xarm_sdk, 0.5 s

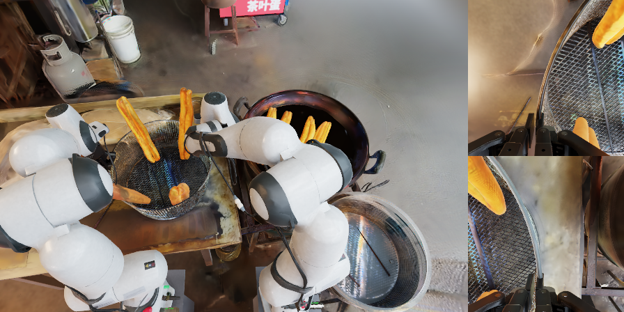R 507 24 199, 3 10 -99, 13 -99 -9, 7. L 458 447 189, -1 -7 -100, 14 -99 7, 8. Camera -116 -41 1182, 53 -3 -85, -3 -100 2
right.set_servo_cartesian([507.1, 23.8, 199.0, -174.7, -2.6, 7.2])
right.set_gripper_position(71)
left.set_servo_cartesian([457.6, 447.1, 189.3, 175.9, 1.1, 7.8])
left.set_gripper_position(74)

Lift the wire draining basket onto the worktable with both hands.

right.set_servo_cartesian([506.7, 23.8, 198.6, -174.7, -2.5, 7.2])
right.set_gripper_position(0)
left.set_servo_cartesian([448.1, 451.8, 184.1, 176.0, 0.2, 8.9])
left.set_gripper_position(1)
